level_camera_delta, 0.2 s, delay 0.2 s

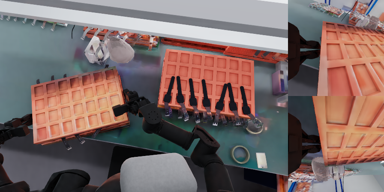R -117 1036 340, -42 73 54, -19 -65 73, 0. L -631 1049 198, 22 79 57, 21 53 -82, 0. Camera 1125, 0 96 29, 100 0 0

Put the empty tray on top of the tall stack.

R517469443517499505500 L492458533499497507500
